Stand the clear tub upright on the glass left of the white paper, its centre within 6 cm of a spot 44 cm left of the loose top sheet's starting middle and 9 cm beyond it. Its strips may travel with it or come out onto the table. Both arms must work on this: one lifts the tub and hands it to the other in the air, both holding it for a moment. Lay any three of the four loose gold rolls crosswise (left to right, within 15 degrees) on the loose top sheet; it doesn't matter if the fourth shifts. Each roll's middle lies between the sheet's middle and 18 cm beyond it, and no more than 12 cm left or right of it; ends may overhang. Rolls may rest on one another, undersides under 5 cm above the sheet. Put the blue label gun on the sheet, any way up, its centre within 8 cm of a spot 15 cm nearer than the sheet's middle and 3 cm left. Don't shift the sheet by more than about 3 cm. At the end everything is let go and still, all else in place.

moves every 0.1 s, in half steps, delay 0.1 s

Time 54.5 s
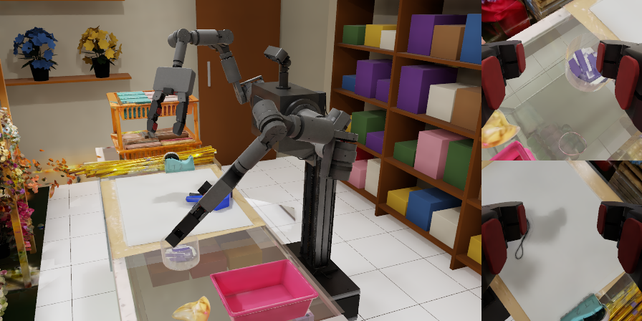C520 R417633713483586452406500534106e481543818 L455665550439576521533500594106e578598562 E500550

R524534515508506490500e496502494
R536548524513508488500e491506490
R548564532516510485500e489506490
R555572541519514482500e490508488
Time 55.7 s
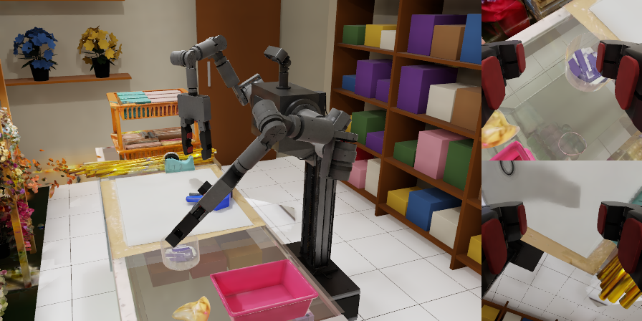C520 R452675751504600505429499570106e472551808 L455665550439576521534500594106e578598562 E500550

R538536601537524505500e482522479
R528528598535522509500e480522478
R520520592533522510500e482522481
R512512585529520513500e483522481
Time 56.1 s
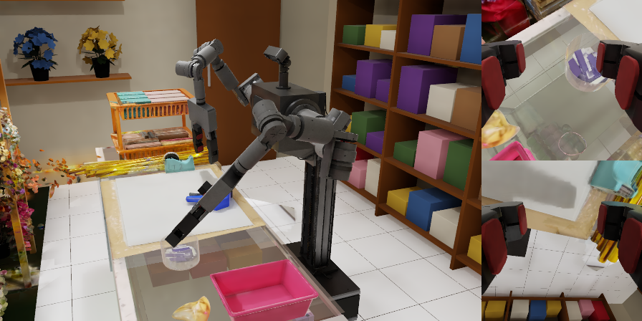C520 R458681770504596528441480578106e469555803 L455665550439576521534500594106e578598562 E500550

R504506578525518518500e485520484
R498502570523516519500e486520484
R493498559520514520500e487520483
R491496548517512519500e488518485
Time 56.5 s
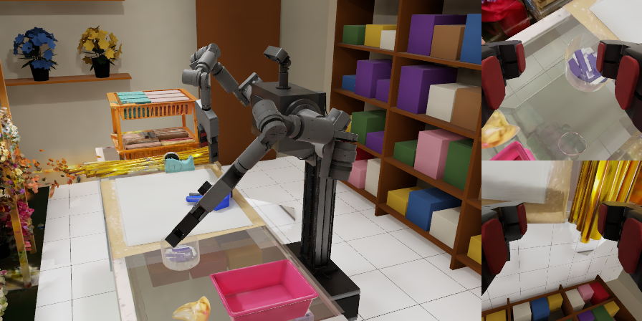C520 R459682786497589545456458580106e465559800 L455665550439576521534500594106e578598562 E500550

R488494538513510517500e490516488
R487494531511508517500e491514490
R489494524508506513500e495510492
R493496514505504508500e496506494
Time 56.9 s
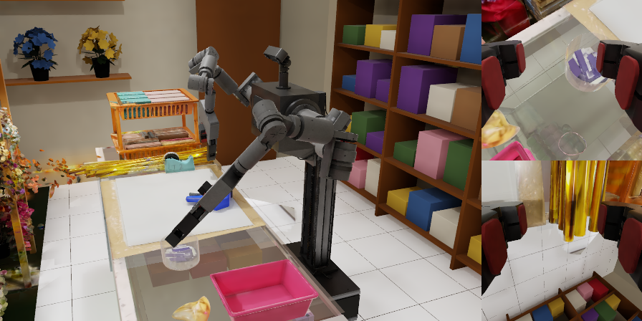C520 R457681794490584554468446578106e463563797 L455665550439576521534500594106e578598562 E500550

R495498509e497504497
R499498504e497500501
hold
hold
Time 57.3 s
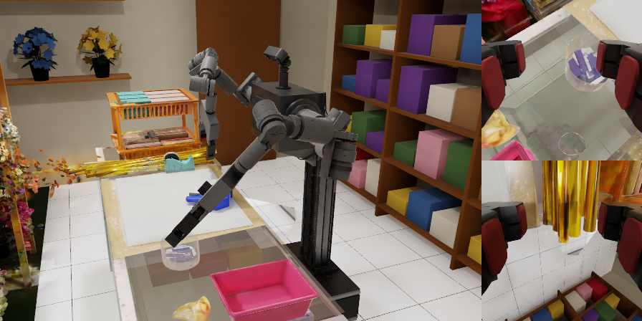C520 R456681795488582556470443577106e463564797 L455665550439576521534500594106e578598562 E500550

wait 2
R493520514499500502500e491504507
R482558543e473516522
R485564548e470520523
R496532524e486510510
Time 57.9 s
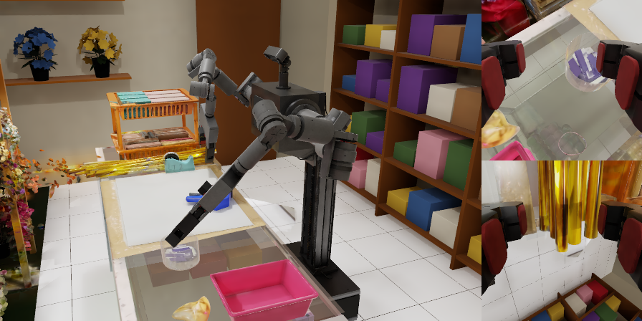C520 R454688801487582556471443577106e460565799 L455665550439576521533500594106e578598562 E500550

R499506504
hold
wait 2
R500500500500500500495
R500500500500500500495
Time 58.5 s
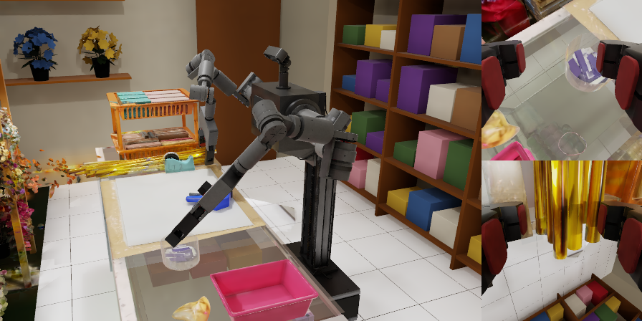C520 R454691803487582556471443577097e458566800 L455665550439576521534500594106e578598562 E500550

R501500498500500500492
R501500498500500500492
R500500500500500500492
R500500500500500500492
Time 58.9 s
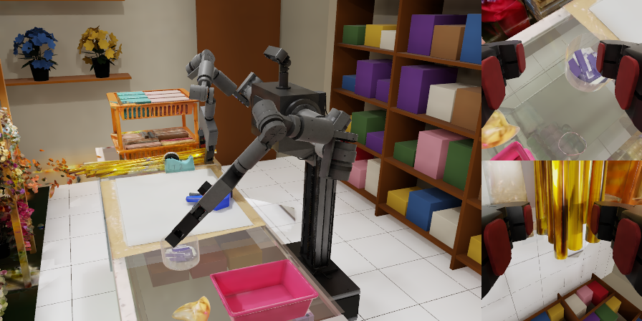C520 R454691803487582556471443577079e458566800 L455665550439576521534500594106e578598562 E500550

R501502498500502500492
R500500500500500500492
R500500500500500500492
R501500498500500500492
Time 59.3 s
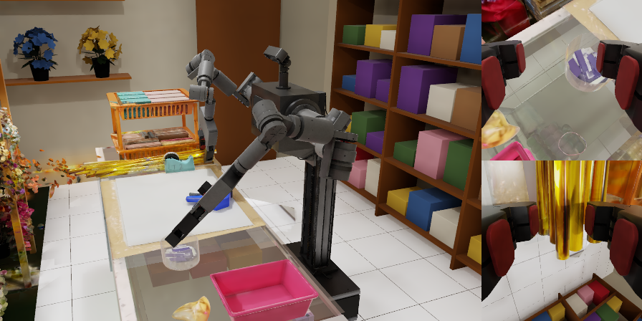C520 R454691802488582556471444577060e458566800 L455665550439576521534500594106e578598562 E500550

R500500500500500500492
R500500500500500500492
R498500499502500501492
R500500500500500500492
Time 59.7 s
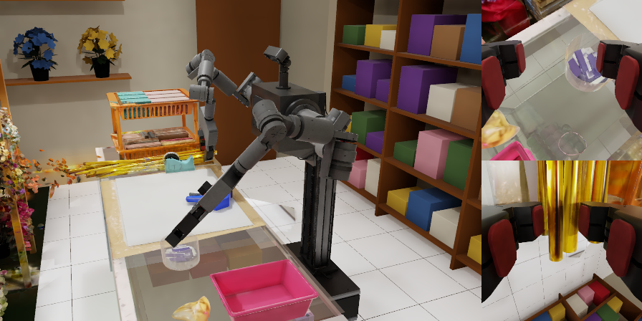C520 R454691803488582556472443577034e458566800 L455665550439576521534500594106e578598562 E500550

R500500500500500500492
R500500500501500498492
R500500500500500500494
R500498500500500500492
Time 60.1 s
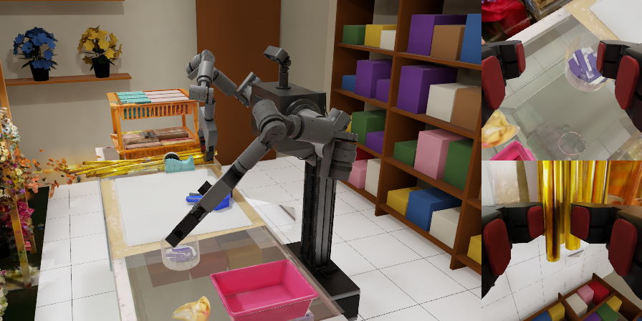C520 R454691802488582556471443577020e458567800 L455665550439576521533500594106e578598562 E500550

R500500500500500500495
R501500498500500500495
R500492500489496507500
R501488498479492511500
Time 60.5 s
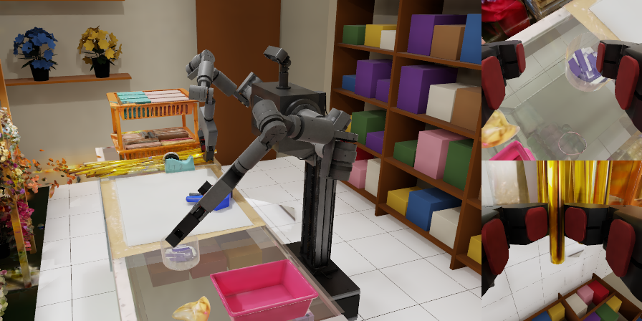C520 R454691802487583555471444578003e459565802 L455665550439576521533500594106e578598562 E500550

R498476493476492513500
R499464496476490513506
R498446487482480504500
R497430480486470493500
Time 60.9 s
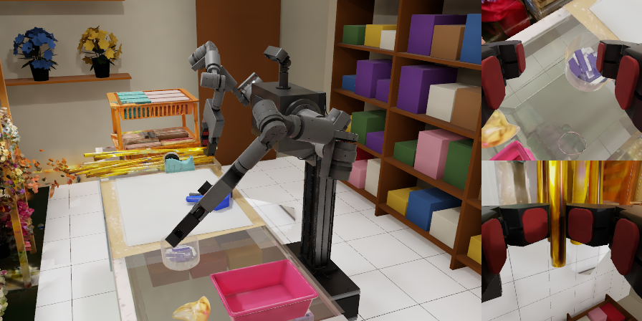C520 R454683802475589538466455583002e462557819 L455665550439576521534500594106e578598562 E500550

R492428469488466491500e498500580
R489430460488466491500e494508564
R483434453489466490500
R479440448487466489500
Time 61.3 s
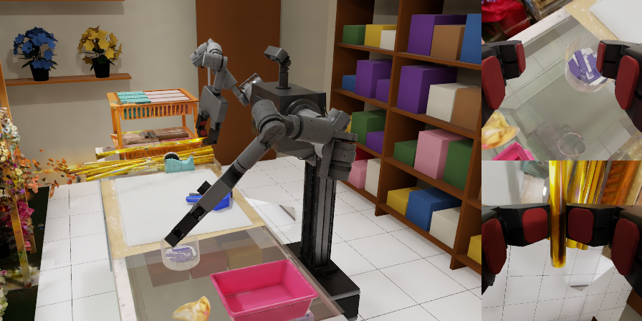C520 R452670795474593525445465576002e463556832 L455665550439576522534500594106e578598562 E500550

R477444445489466490500
R476446442489466490500
R474448442486466491500
R472448441486468491500
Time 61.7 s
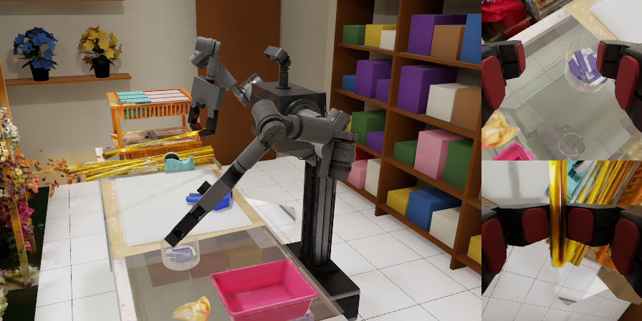C520 R447658782477597509425476561002e461558839 L455665550439576522534500594106e578598562 E500550

R472450441489466490500
R473450439489466490500
R483470464493482495500
R496492492
